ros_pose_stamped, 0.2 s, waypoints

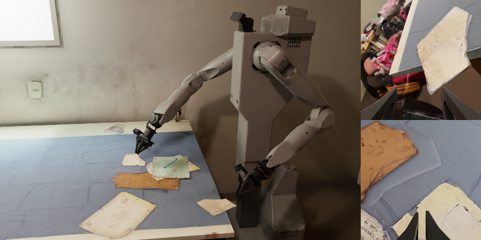R 717 80 79, 56 46 -69, 65 -76 1, 8. L 235 521 51, 80 50 -34, 13 -69 -71, 50. Base. Head 0 60. Camera 644 1764 884, -10 -93 -34, -99 10 0
right_pose: {position: {x: 0.7175, y: 0.0804, z: 0.0791}, orientation: {x: -0.862, y: -0.318, z: -0.371, w: 0.132}}
right_gripper: {position: 0.0081}
left_pose: {position: {x: 0.2354, y: 0.5207, z: 0.0513}, orientation: {x: -0.811, y: 0.121, z: -0.435, w: 0.373}}
left_gripper: {position: 0.0498}
base: {forward: 0.0000, left: 0.0000, turn_left: 0.000}
head: {pan: -0.001, tilt: 1.048}

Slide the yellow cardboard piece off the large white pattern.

right_pose: {position: {x: 0.7617, y: 0.0729, z: 0.0673}, orientation: {x: -0.852, y: -0.292, z: -0.412, w: 0.140}}
right_gripper: {position: 0.0079}
left_pose: {position: {x: 0.2354, y: 0.5208, z: 0.0514}, orientation: {x: -0.811, y: 0.121, z: -0.434, w: 0.372}}
left_gripper: {position: 0.0501}
